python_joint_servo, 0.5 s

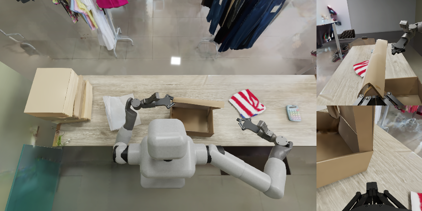R joints -89 60 63 -79 71 -37 80, 234 -492 193, 62 72 -32, 78 -58 22, 0. L joints -11 16 16 -122 -24 33 -57, 325 -73 306, 9 -100 4, -100 -9 -4, 0. Camera -38 41 1222, 34 0 -94, 0 -100 0
right.servo_j([-1.559, 1.045, 1.104, -1.380, 1.241, -0.652, 1.390])
right.gripper.move(0.000)
left.servo_j([-0.196, 0.278, 0.280, -2.126, -0.424, 0.584, -1.001])
left.gripper.move(0.000)

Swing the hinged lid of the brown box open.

left.servo_j([-0.341, 0.247, 0.284, -1.926, -0.418, 0.544, -1.025])
